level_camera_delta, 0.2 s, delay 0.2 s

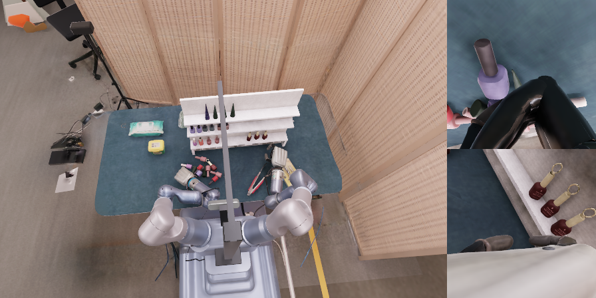R 238 1180 592, -63 51 59, 38 -46 80, 21, tips -11 94 114, -30 115 140, -36 77 107, -45 70 82, -59 66 70. L -191 1267 491, 28 84 46, -84 -2 55, 22, tips -1 92 113, 17 115 144, 21 79 91, 37 76 80, 50 77 62. Camera 1289, 0 89 46, 100 0 0

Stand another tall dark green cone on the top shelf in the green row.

R500500500500500500507t500500499i500499500l500500500 L501512500500500500506i500499500
